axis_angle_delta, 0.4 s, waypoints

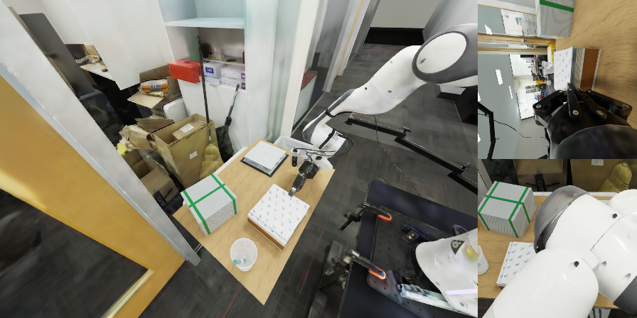R 462 -46 119, 13 93 -33, -5 -33 -94, 3. Camera 389 406 753, 44 -56 -70, -81 -58 -5

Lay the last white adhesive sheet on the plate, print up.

position: 3.5 -3.9 10.7; rotation: -0.30 0.18 -0.94 16.6; gripper: 0.0
